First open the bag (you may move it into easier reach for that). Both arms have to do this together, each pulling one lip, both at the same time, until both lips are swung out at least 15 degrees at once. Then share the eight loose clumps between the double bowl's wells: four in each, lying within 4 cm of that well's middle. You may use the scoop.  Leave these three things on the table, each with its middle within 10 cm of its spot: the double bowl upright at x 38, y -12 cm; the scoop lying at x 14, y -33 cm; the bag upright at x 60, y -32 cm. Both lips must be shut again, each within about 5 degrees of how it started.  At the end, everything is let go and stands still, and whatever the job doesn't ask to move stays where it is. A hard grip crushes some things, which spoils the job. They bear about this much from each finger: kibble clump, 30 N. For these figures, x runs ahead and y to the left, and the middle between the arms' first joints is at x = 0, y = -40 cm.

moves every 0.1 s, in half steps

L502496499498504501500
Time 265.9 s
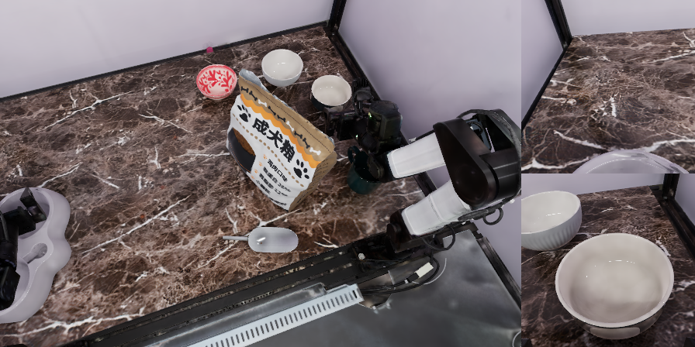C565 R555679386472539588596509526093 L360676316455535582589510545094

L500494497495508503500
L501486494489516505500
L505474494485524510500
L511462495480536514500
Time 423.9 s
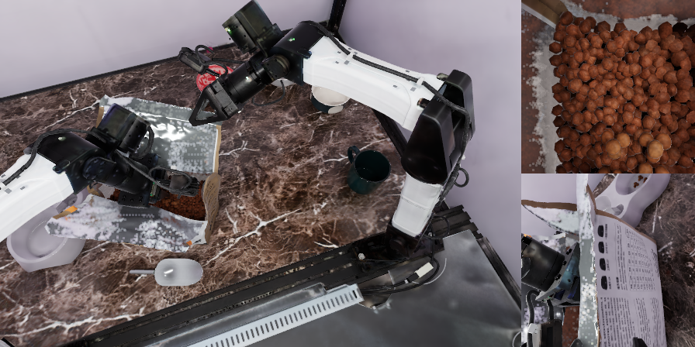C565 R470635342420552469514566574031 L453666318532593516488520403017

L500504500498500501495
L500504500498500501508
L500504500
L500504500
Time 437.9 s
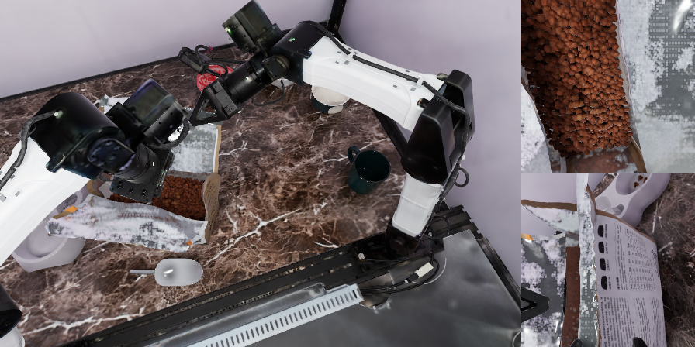C565 R470635342420552469514566574031 L457641313498596527529475592028

L519568492484496516500
L507558493486496515500
L504550492486496512500
L503540490488498511500
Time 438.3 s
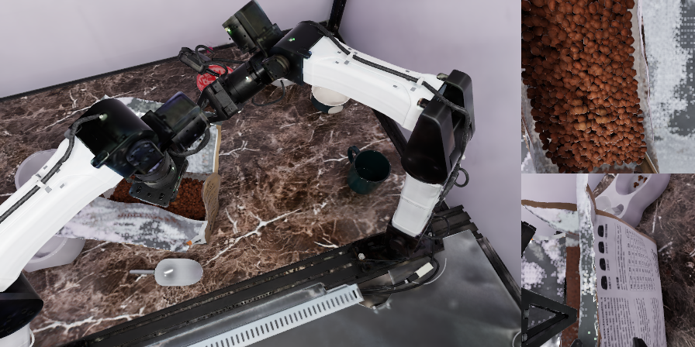C565 R470635342420552469514566574031 L459649314492597521528482594028

L504530488490500510500
L501528487491500509500
L498526487491500509500
L496526488491498509500
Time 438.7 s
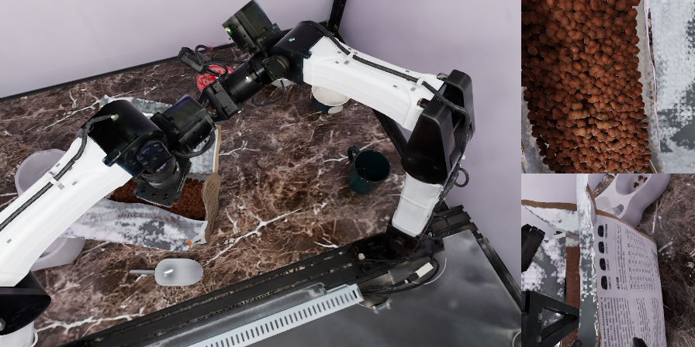C565 R470635342420552469514566574031 L460651314491598520528484595028

L496532488490498510500
L495536489488498511500
L494532487490498510500
L494524487491500509500
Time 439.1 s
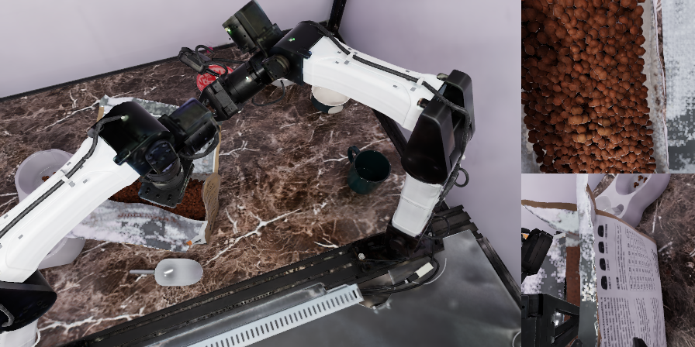C565 R470635342420552469514566574031 L460654314489598518527486595028

L492516486493500507500
L492514486493500507500
L492514486493500507500
L492514486493500507500
L494514487493500507500
L494514487495502506500
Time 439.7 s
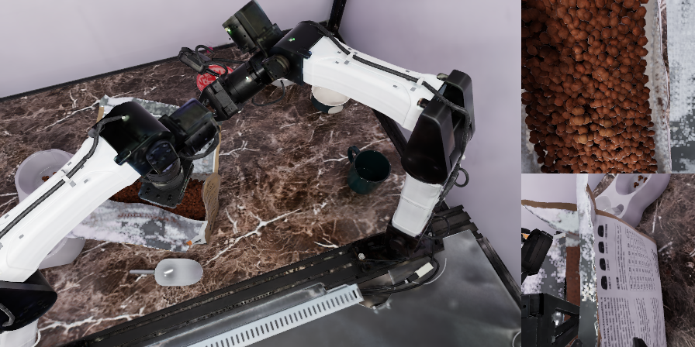C565 R470635342420552469514566574031 L460655314488598517526487596028

L494514487495502506500
L495508489495502503500
L498498497
L499494498
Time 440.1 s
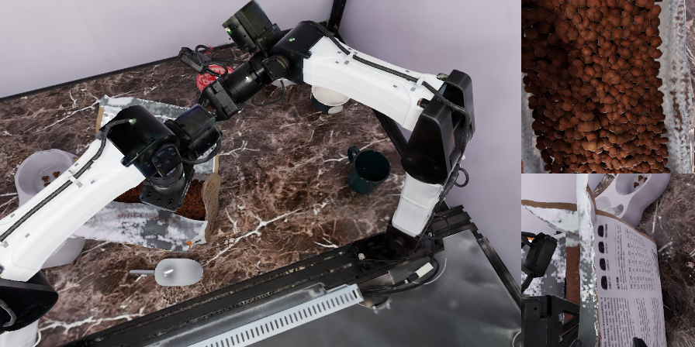C565 R470635342420552469514566574031 L459657313486598514527490596028

L497494500
L497494500
L499494498
L499494498
L497494500
L499494498
L499494498
L499494498
L499496498
L497496500
L497496500
L498496501
L498496501
L497496500
L479510495488496501500
L464522494478494501500
L460526492477494502500
L464524491481494504500
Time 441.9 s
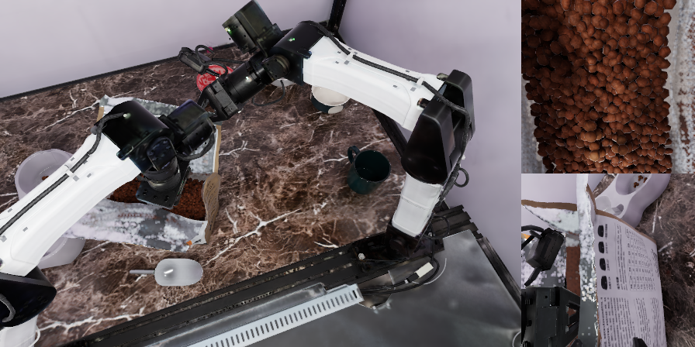C565 R470635342420552469514566574031 L456659313488599509524494597028

L477516485485498506500
L490510482489502505500
L492508481489502505500
L489522481487500506500
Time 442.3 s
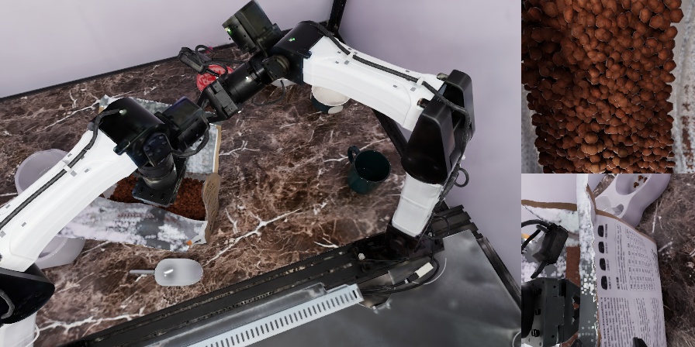C565 R470635342420552469514566574031 L455659314489599507524496597028

L485532482485498506500
L482540481483498507500
L485538486485498506500
L490532492491498504500
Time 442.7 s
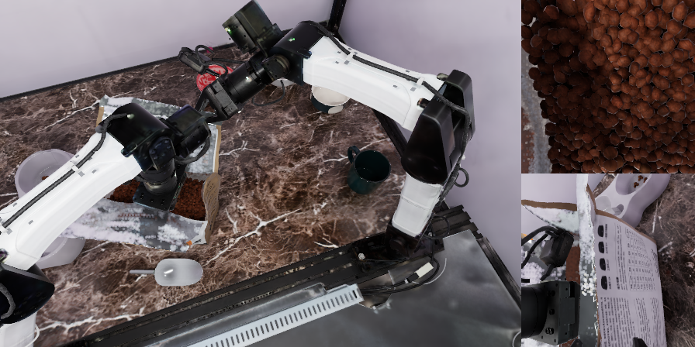C565 R470635342420552469514566574031 L454663310486599501524503597028

L492526499494498502500
L494524502
L502518503
L508516501
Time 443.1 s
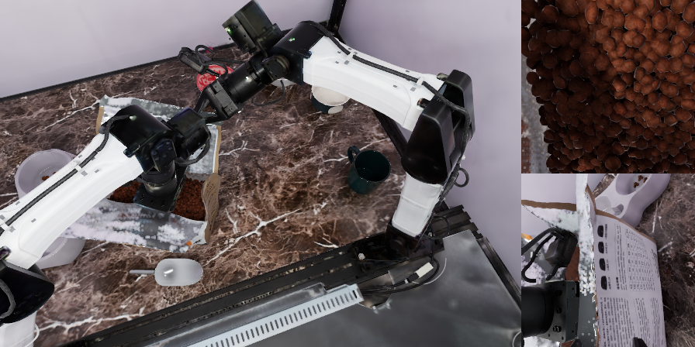C565 R470635342420552469514566574031 L454665310486599499524504597028

L508514501
L505514504
L505514504
L505518504
L505520504
L505520504498496501495
L505520504498498501495
L505520504498498501495
L503520505498498501495
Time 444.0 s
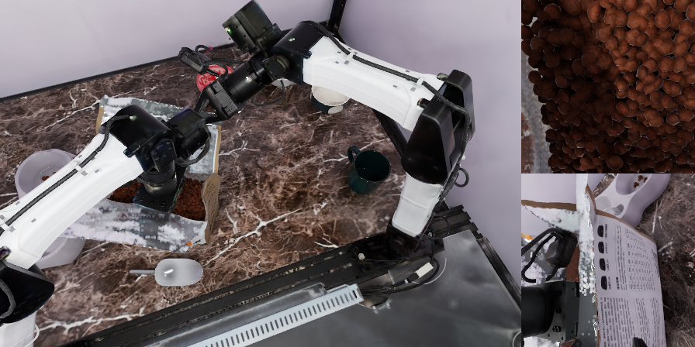C565 R470635342420552469514566574031 L454665310486599499524505597023

L505520507498498501495
L505520507498498501495
L505518507498498501495
L505516507500498500495
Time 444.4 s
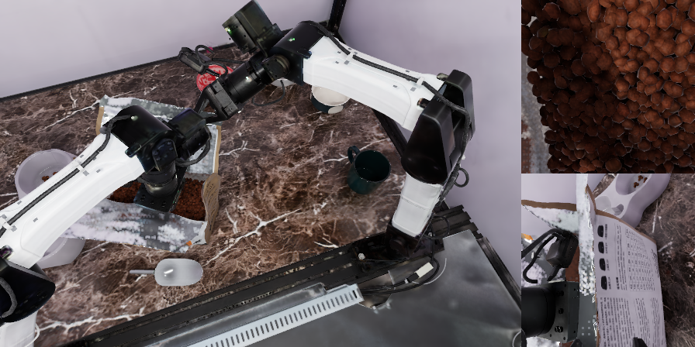C565 R470635342420552469514566574031 L454665310486599499524505597016

L505514507500498500495
L503514505500498500495
L502514503498498501495
L502514503
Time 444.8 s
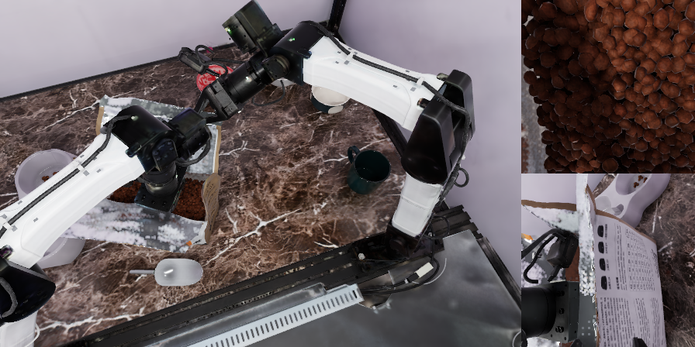C565 R470635342420552469514566574031 L454665310486599499523504597013

L502514503
L502514503498500501508
L502514503
L502514503
